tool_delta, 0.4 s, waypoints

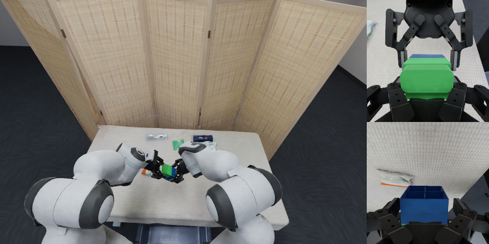R -51 986 511, -71 70 0, 0 0 -100, 85. L -89 962 515, 71 71 -1, -1 -1 -100, 60. Camera 1139, 2 71 70, 100 -2 0

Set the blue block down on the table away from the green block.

R499499510500500500500 L501500499500500500460
